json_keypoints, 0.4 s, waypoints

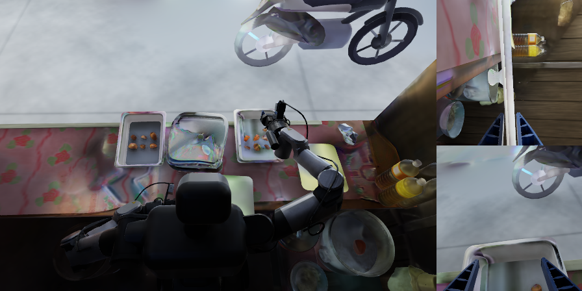R 596 -349 285, 89 4 -45, -2 -99 -12, 60. L 190 21 120, 21 -97 -10, 0 -10 100, 12. Camera -139 -49 1292, 48 -3 -88, -3 -100 2
{"right": {"points": [489.0, -354.2, 339.0, 596.8, -309.7, 290.1, 595.6, -389.1, 280.6]}, "left": {"points": [163.8, 137.9, 131.3, 189.6, 19.7, 135.3, 189.5, 22.8, 103.9]}}

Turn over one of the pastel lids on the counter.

{"right": {"points": [499.1, -356.1, 371.4, 609.5, -310.0, 330.5, 607.4, -387.9, 314.3]}, "left": {"points": [231.6, 159.8, 212.3, 253.2, 48.1, 251.9, 252.6, 42.9, 232.6]}}
